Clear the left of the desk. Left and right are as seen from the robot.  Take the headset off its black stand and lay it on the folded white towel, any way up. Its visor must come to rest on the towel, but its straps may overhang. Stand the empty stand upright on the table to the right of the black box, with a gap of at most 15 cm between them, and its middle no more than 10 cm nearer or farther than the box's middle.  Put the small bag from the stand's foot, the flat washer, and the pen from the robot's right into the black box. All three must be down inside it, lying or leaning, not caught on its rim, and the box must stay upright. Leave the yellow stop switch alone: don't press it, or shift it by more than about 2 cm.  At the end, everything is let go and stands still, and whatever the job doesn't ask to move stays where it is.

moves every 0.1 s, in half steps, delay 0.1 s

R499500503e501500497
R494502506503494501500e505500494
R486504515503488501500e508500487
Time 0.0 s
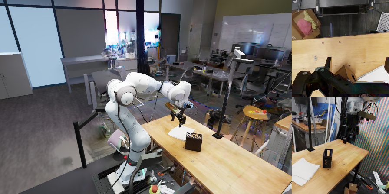C524 R558679518488599501451493587088e465585458

R477508526506480505500e514500477
R467510536508470506500e521502466
R459514542511462507500e529502457
R450518547513456508500e536502453
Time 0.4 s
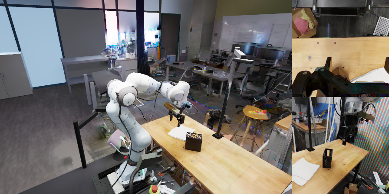C524 R555680521485599502444490582088e467585456

R443522552513450508500e544504448
R433526555516446510500e552504446
R423530556516440512500e561506447
R415532556517436514500e570508449
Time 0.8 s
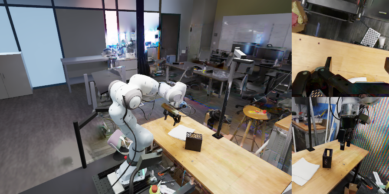C524 R545683529479598504427482566088e473586449

R406536553517432514500e579510452
R397538551517428515500e587510458
R387542546518426517500e594512464
R379544540517424520500e598514473
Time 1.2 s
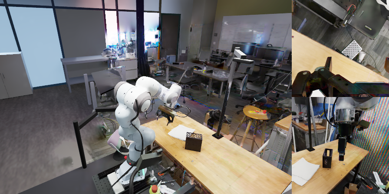C524 R529690538468595501410470532088e486587444

R372546532517424522500e603516482
R369546523516424524500e607518493
R366548513516424524500e606520504
R365546505515424527500e605520513
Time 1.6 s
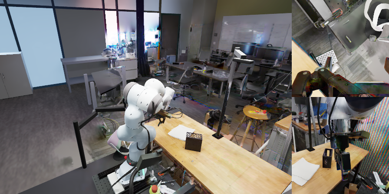C524 R511696542459591493409459500088e499588444

R364546495513426527500e601522522
R367544485513428527500e598522532
R373544475510432526500e592524538
R381540468508434527500e585524542
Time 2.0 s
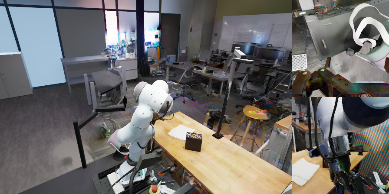C524 R491704541453586480421448467088e512589449

R389538462508440527500e578524547
R399534459506444525500e568524550
R411530457505450523500e559522548
R422526458505454522500e552522546
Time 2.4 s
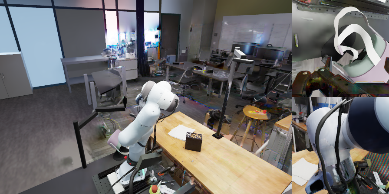C524 R475710535451580465441441445088e521591457

R434522462504460520500e545520542
R446518469504468518500e539518538
R459514475503476516500e532516530
R472508486504484511500e526514517
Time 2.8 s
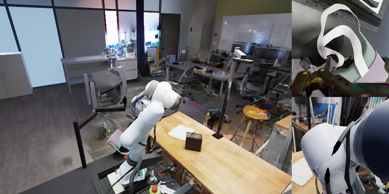C524 R465714528453576456457436436088e526593464

R484504495505490509500e521512508
R490500501504494507500
R492500502504496507500
R495500504504498505500
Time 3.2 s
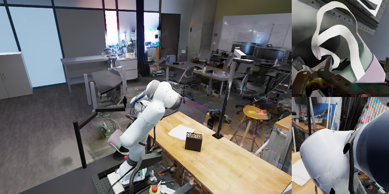C524 R463715527453575453462435434088e527593466

R495500504504498505500
R495498504
R496498501
hold
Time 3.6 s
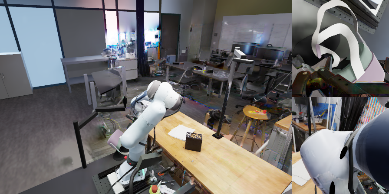C524 R463715527452575454464435433088e528594466

hold
hold
hold
hold
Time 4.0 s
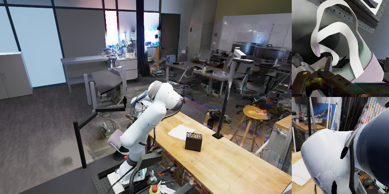C524 R462715527451574454465435432088e529595466

hold
R489520487499500498460
R477538474499502498460
R479538473499500498460
R476542472499500498466
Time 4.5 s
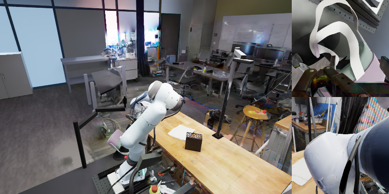C524 R460717526451575455465436432071e529595466

R480542475499500496476
R483540478499500496486
R488534481497500497495
R491530486
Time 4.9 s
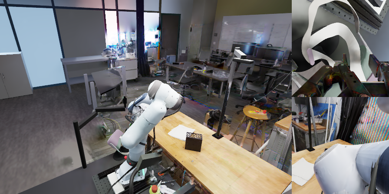C524 R456723521452575455465436432042e529594469

R493526490
R491522490
R491520490
R493518492
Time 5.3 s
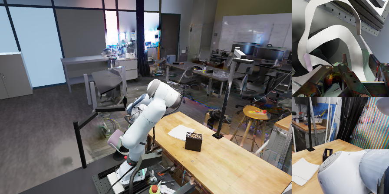C524 R455725520452575455464436432042e528594472

R494518494
R496518493
R496516495
R499512496
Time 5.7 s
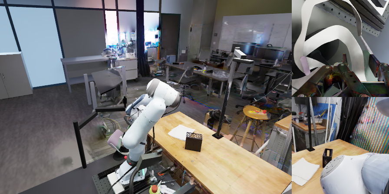C524 R453727519452575454465436432042e528594474

R502508499
R503506501
R503504501
R503504501
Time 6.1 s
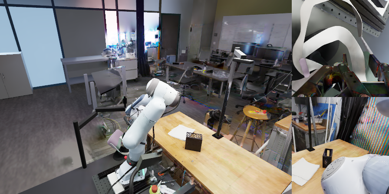C524 R453728518452575454464436432042e527593475

R503504501
R503504501
hold
hold
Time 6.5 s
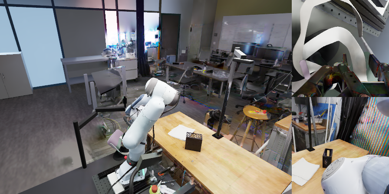C524 R453729518452575454464435433042e526593476

hold
R499496504
R499496503
R499496503
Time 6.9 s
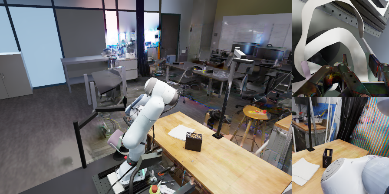C524 R453729518452575454463436433042e525592476

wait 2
R497496499
R497496499
R499496496501500502460
R497496497501500502460
R499496496501500502460
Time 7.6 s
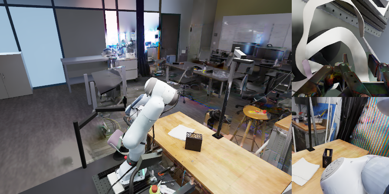C524 R453729519452575454464436433036e525592476

R499498498500500500469
R503500497498502501470
R506504498499502498472
R508504498499502498472
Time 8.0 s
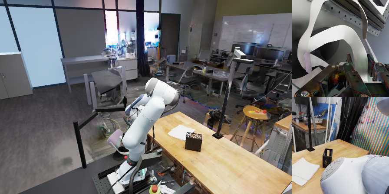C524 R452728519451575454465436432028e526593476

R508504498499502498472
R508504498
R508504498
R506504498
R506504498
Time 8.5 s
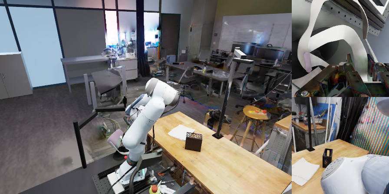C524 R453728518451574455465435432028e526593476

R506500498
R504494499
R504478505500502500490
R501464510501504502490
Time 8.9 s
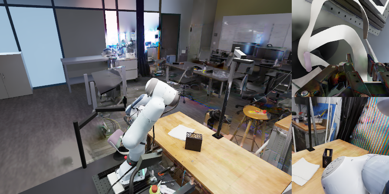C524 R453728518451575455464436432027e526593474

R497446516502506506490
R491430519502506508475
R484416524506506513475
R478404530507508517475
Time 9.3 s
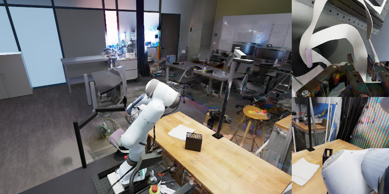C524 R455724519450575456461436434025e527593468

R476396529510508518490
R474392525510508518490
R476390518510506518490
R477390514509504516490
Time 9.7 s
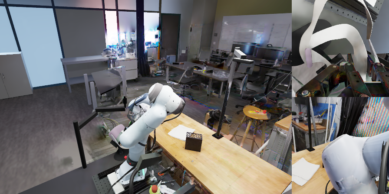C524 R455715521446574460460435435025e530597458

R479412513509500514490
R480432510507500510490
R482452510505498509490
R483462507504498507490
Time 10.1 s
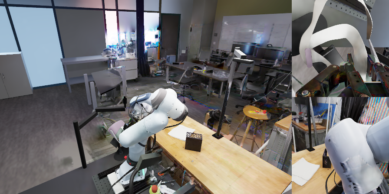C524 R454706522443573462461435434025e533601449

R485466507504496507490
R486468509504496507490
R486470509504498507490
R488476508504498505490
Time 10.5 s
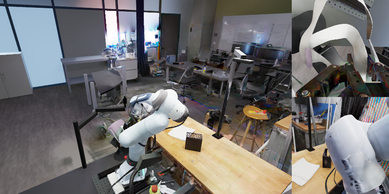C524 R454705522442573463462436434025e534602448

R491484505
R494494502
hold
R500504500
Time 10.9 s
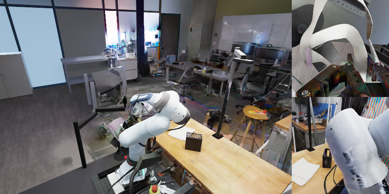C524 R452701523441572463464436432025e536604446

R502506499
R503506501
R503506501
R503506501
R503506501
R503504503
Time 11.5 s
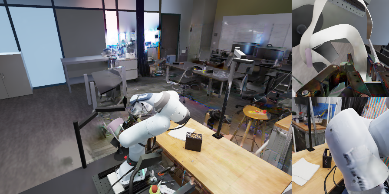C524 R452702523441572463464436432025e536604447

R503504503
hold
hold
hold
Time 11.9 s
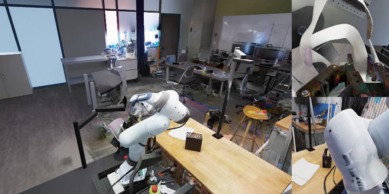C524 R453702523442572463463436433025e536604447

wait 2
R505500509e498498501
R528500529505504496490e485488500
R563498560511506488490e465472501
R607496594518508478490e437452505
R654492621523510467490e407432512
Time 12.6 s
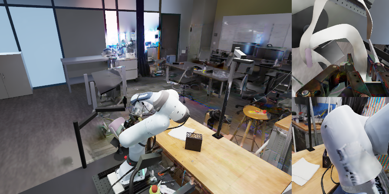C524 R456702528443574466461438432025e534602448

R699484639524510457490e380418525
R734474642522508445490e360408548
R677480597513502456490e385428549
R691470593508498451490e379430574
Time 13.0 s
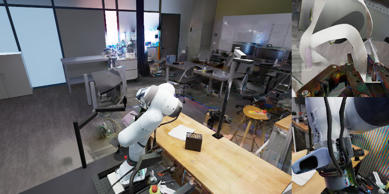C524 R483698549455588482445457428025e523594450

R710462593502492447490e375436602
R749448606499488437490e369440636
R692460578495490451490e396456617
R697460578487486452490e405470645
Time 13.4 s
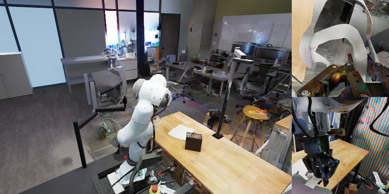C524 R517690566482598489437480425025e507586462

R704468580481482452490e420488672
R729472589473476448490e434506701
R741488594466472452490e460530725
R736516591460470460490e494558735
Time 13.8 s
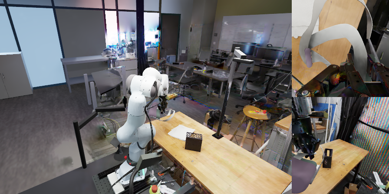C524 R542684576505599485439490421025e498584479

R726552584456470472490e531584731
R714582573455470483490e564606715
R700604556456472493490e589624688
R687620540461474502490e608634657
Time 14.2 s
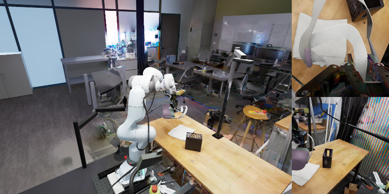C524 R573688588524593471450486414025e499592507

R670626522465478509490e616636623
R653624506471482513490e617634593
R632616494476486516490e611624566
R609600487480490517490e598610545
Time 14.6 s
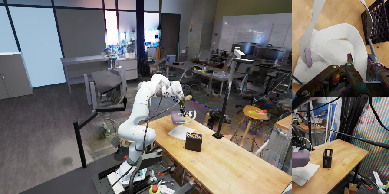C524 R597706592528588460461473412025e512608524

R583580482486492515490e582590527
R558556484490496514490e559564515
R533532485493498511490e539540504
R517514486494500508490
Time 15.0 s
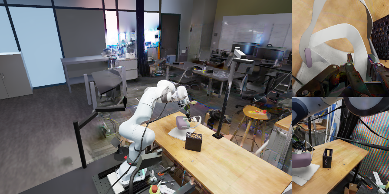C524 R609718592525586457466466412025e522620530

R508506485494500508490
R505504482494500508490
R506508479496500508490
R507512477495500506490
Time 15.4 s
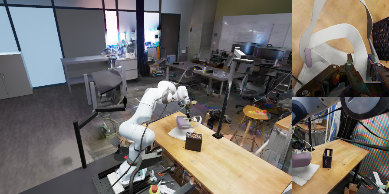C524 R609717593525586456466466412025e523622530

R508512479495500506490
R505510484
R502504493
hold
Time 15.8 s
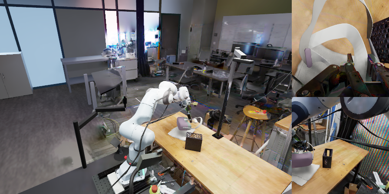C524 R610719589523586455467463413025e524622530

R497496505
R497496503
R498498501
hold
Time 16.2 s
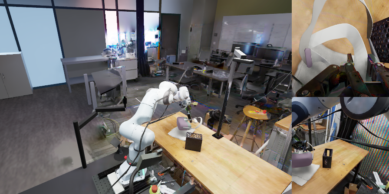C524 R610719590522586455467463413025e525623530

hold
R499522498499500498490
R499544498499500496490
R499564498
R500578500
R501576502503502495490
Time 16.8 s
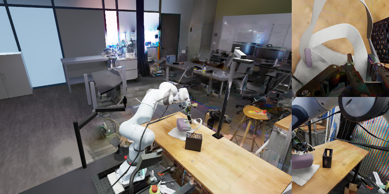C524 R610724589522586454468461413025e525625530

R501566502503504495490
R501546502503504495490
R503532501505504494490
R503516503504504492490
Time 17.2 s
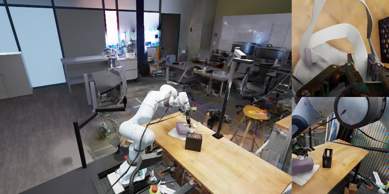C524 R609733589522585453469460414025e526629532

R506508505504504492490
R503504503505504494490
R503504503505504494490
R503502503505504494516
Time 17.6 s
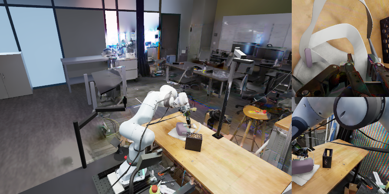C524 R609734589523585453469461414025e527630533

R503502503505504494516
R497486509503502495516
R490470516501502497509
R484456524
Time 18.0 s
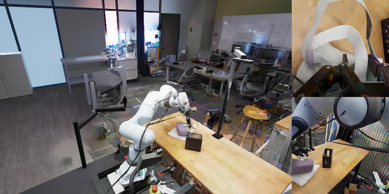C524 R610733591524586454467463413041e526629533

R479448526
R471442522498504501500
R466442519496508501500
R454442506494518502500
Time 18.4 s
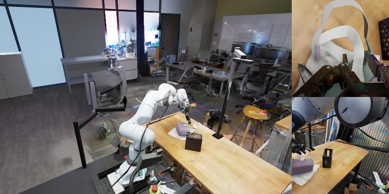C524 R609725595526586455467464413041e524628533

R442442495494526500500
R433444488494534500511
R427444481492538501511
R426444477491540499509
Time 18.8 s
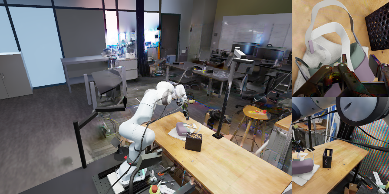C524 R602715595522583450456462418047e522626533

R426444477491542499500
R445464484494530500500
R463484491497518503500
R481502493499510503500
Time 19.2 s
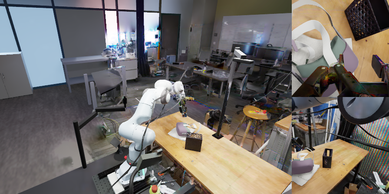C524 R594706593515581443443460428052e519624534

R487510492499508504500
R487510493499506504500
R486512494499506504500
R489510497
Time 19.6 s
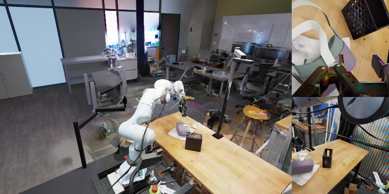C524 R593705592514581443441460429052e519624534

R493510498
R496508499
R497506499
hold
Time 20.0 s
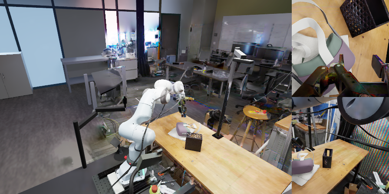C524 R592706592512581443441459431052e519624534

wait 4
R496502501503502501500e499498498
R480514502504506505500e499492496
R454530506509512508500e496486493
R425548509512520511500e493478490
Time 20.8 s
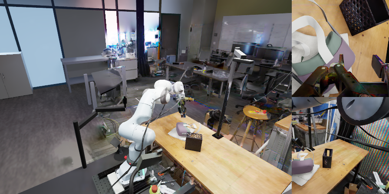C524 R590707592510582443440459431052e519624534

R392564511516530516500e489468485
R359572513519540519500e485456478
R328572512520550523500e482444470
R303566508519560526500e478434463
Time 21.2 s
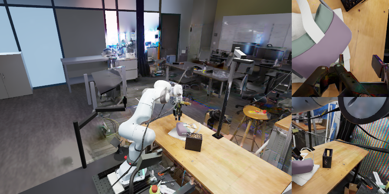C524 R575718595493585448432458440052e518623534

R280558500515570527500e475426455
R265546492507580529500e472420450
R255534483499588530500e470416444
R252522471490596528500e467416441
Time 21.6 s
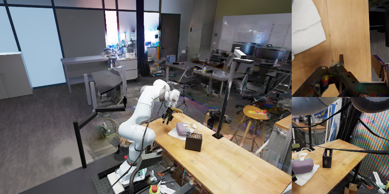C524 R542730597462584461422449465052e515617531

R259512461479602526500e465414436
R267504448467604523500e462414432
R283500432457606522500e461418429
R303498420449606518500e460420427
